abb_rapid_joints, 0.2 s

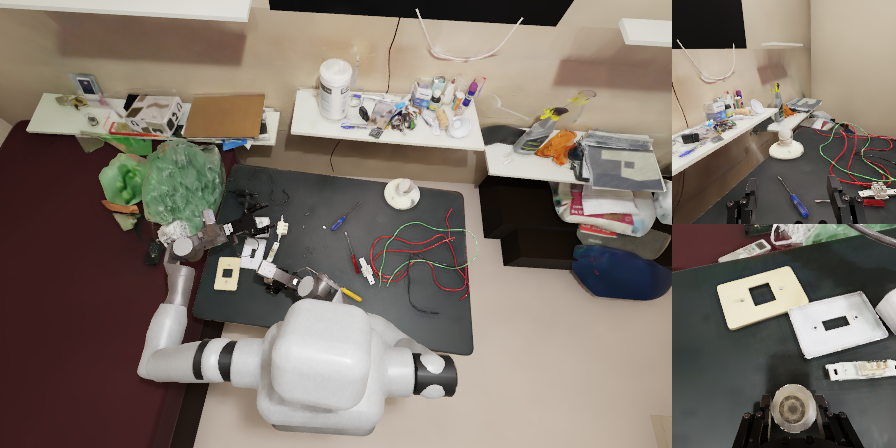R joints 10 3 -60 -102 -4 58 17, 265 215 47, 24 67 -70, 94 -34 -1, 41. L joints 8 47 -4 -98 -50 -4 -62, 421 210 259, 43 -90 7, -90 -43 -2, 64. Camera 25 -13 1238, 36 1 -93, 6 -100 2
T_ROB_R: MoveAbsJ [10.3,2.6,-60.0,-102.0,-3.7,57.8,16.8], vmax, fine, tool0;
T_ROB_R: g_MoveTo 40.8;
T_ROB_L: MoveAbsJ [8.0,47.5,-4.1,-97.6,-49.6,-3.5,-61.5], vmax, fine, tool0;
T_ROB_L: g_MoveTo 64.5;

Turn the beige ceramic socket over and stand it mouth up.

T_ROB_R: MoveAbsJ [10.6,3.3,-60.8,-100.5,-2.7,55.9,15.5], vmax, fine, tool0;
T_ROB_R: g_MoveTo 0.0;
T_ROB_L: MoveAbsJ [8.6,47.7,-5.7,-96.9,-44.6,-10.7,-61.0], vmax, fine, tool0;
T_ROB_L: g_MoveTo 68.6;
